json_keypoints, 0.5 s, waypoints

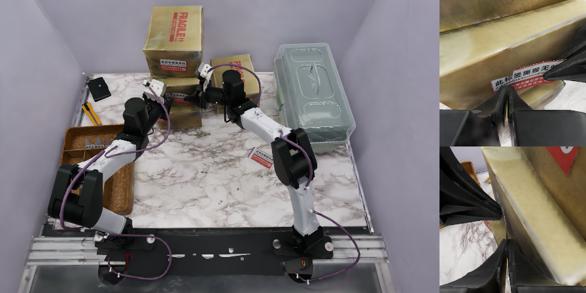R 457 116 204, 24 97 -9, 97 -25 -3, 1. L 450 178 200, 92 -37 -13, -37 -93 0, 0. Camera -133 -19 982, 46 1 -89, 4 -100 1
{"right": {"points": [428.3, -0.3, 214.5, 447.4, 118.2, 204.5, 467.4, 113.1, 203.8]}, "left": {"points": [339.1, 222.6, 215.8, 445.8, 169.1, 200.3, 453.3, 187.7, 200.3]}}

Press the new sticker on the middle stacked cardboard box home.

{"right": {"points": [427.7, -4.2, 214.1, 441.1, 115.7, 204.4, 472.6, 107.7, 203.4]}, "left": {"points": [339.7, 222.5, 215.9, 446.5, 169.1, 200.4, 453.9, 187.7, 200.3]}}
